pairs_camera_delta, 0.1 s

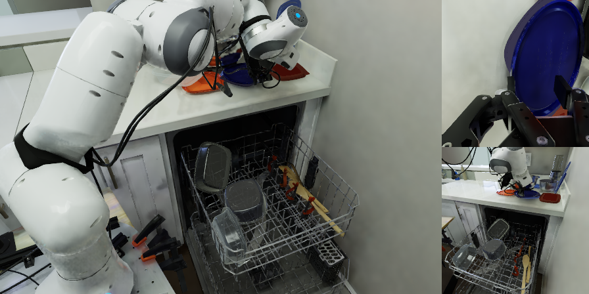R 133 -282 1094, -22 22 95, -27 -95 15, 49. Camera 547, -1 -77 -64

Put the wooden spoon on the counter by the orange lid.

position x=+8 y=-3 z=+3 rotation rx=-9.5 ry=+2.4 rz=-3.6 grip=+5
